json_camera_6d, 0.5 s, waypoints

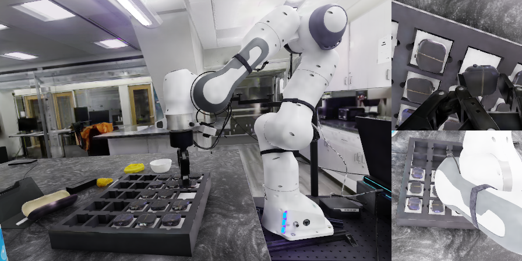R -35 161 699, 8 99 14, 14 13 -98, 44. Camera 349, -8 -99 -13
{"arm": {"position": [-0.035, 0.161, 0.699], "rotation": [0.987, -0.094, 0.127, 0.138, 0.126, -0.982], "gripper": 0.044}}

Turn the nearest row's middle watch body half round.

{"arm": {"position": [-0.035, 0.167, 0.697], "rotation": [0.253, -0.145, 0.957, 0.964, -0.046, -0.262], "gripper": 0.032}}
